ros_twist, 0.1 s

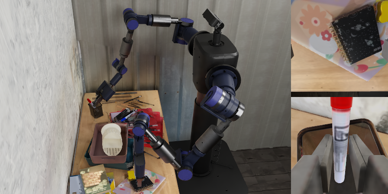R 664 -248 97, 69 29 -66, 33 -94 -5, 15. L 418 464 142, 2 -2 -100, 0 -100 2, 90. Camera 492 1497 1333, -9 -82 -56, -99 10 0

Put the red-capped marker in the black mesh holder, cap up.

right_twist: {linear: {x: -0.001, y: -0.001, z: -0.007}, angular: {x: 0.03, y: 0.02, z: -0.03}}
right_gripper: {position: 0.028}
left_twist: {linear: {x: 0.000, y: 0.000, z: 0.000}, angular: {x: 0.00, y: 0.00, z: 0.00}}
left_gripper: {position: 0.090}
